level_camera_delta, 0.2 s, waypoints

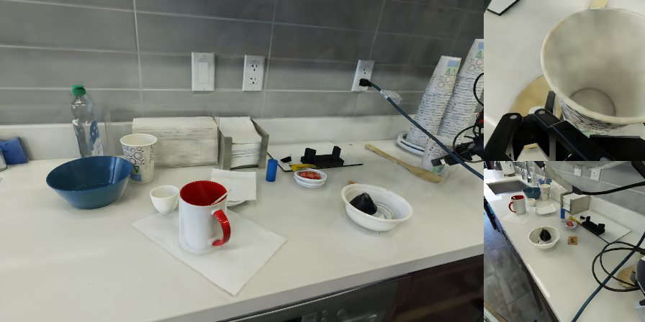R 676 351 835, -58 62 53, 67 0 74, 77. Camera 395, 3 44 90, 100 -8 0

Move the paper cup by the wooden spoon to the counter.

R499473499500500500499
